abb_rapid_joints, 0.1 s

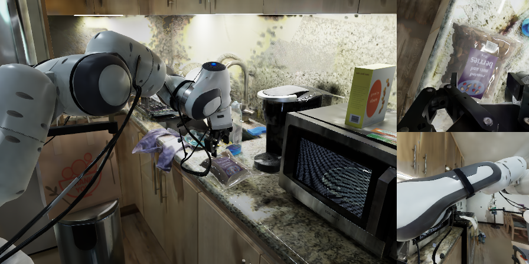R joints 48 38 -12 -81 21 140 85, 624 524 124, 21 32 -92, 80 48 36, 71. Camera 213 -420 573, 31 88 -35, 94 -33 0
MoveAbsJ [47.9,37.6,-12.0,-81.3,20.7,139.7,84.6], vmax, fine, tool0;
g_MoveTo 70.9;

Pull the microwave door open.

MoveAbsJ [43.7,28.7,-12.9,-89.6,16.8,136.0,69.6], vmax, fine, tool0;
g_MoveTo 70.4;
